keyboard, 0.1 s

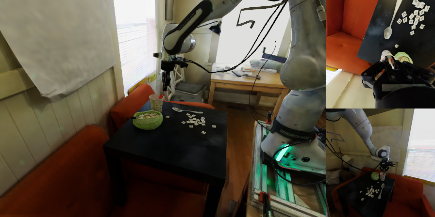R 12 360 921, -10 100 -1, 17 0 -98, 17. Camera 518, 0 47 88, 100 0 0

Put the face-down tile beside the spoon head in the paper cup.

> a6 f1 s3 e1 x17
